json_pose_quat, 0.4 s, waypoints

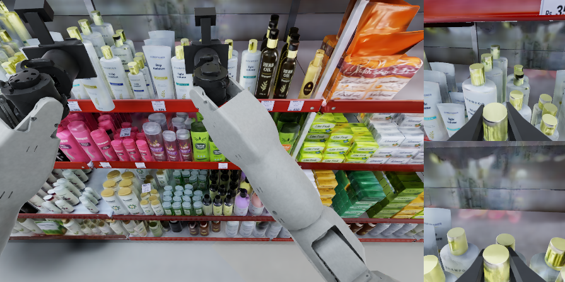R 716 98 814, 99 12 -3, 12 -99 -1, 21. L 619 378 853, 98 20 -2, 20 -98 -1, 21. Base. Camera 157 62 1042, 68 2 -73, 2 -100 -1
{"right": {"position": [0.716, 0.098, 0.814], "rotation": [0.045, -0.715, -0.040, -0.696], "gripper": 0.021}, "left": {"position": [0.619, 0.378, 0.853], "rotation": [0.077, -0.709, -0.068, -0.697], "gripper": 0.021}, "base": [0.000, 0.000, 0.000]}

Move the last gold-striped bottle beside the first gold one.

{"right": {"position": [0.716, 0.099, 0.810], "rotation": [0.045, -0.716, -0.041, -0.696], "gripper": 0.009}, "left": {"rotation": [0.076, -0.710, -0.068, -0.696], "gripper": 0.010}}
